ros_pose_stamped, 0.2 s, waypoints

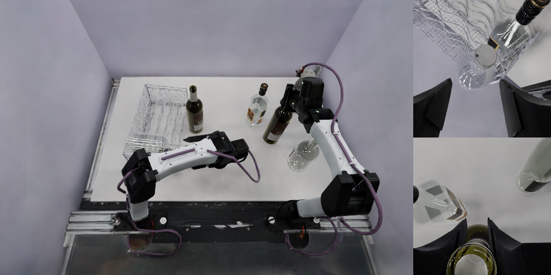R 422 -281 237, 85 3 -52, -2 -100 -8, 27. L 231 109 191, 59 40 -70, -74 -6 -67, 67. Camera -158 46 961, 49 -1 -87, -1 -100 0
right_pose: {position: {x: 0.4217, y: -0.2808, z: 0.2367}, orientation: {x: -0.871, y: 0.028, z: -0.490, w: 0.033}}
right_gripper: {position: 0.0269}
left_pose: {position: {x: 0.2312, y: 0.1086, z: 0.1912}, orientation: {x: -0.719, y: 0.577, z: -0.116, w: 0.370}}
left_gripper: {position: 0.0666}

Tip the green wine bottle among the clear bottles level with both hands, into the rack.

right_pose: {position: {x: 0.4175, y: -0.2658, z: 0.2845}, orientation: {x: -0.847, y: 0.072, z: -0.518, w: 0.091}}
right_gripper: {position: 0.0000}
left_pose: {position: {x: 0.2349, y: 0.0951, z: 0.1966}, orientation: {x: -0.754, y: 0.567, z: -0.164, w: 0.289}}
left_gripper: {position: 0.0673}
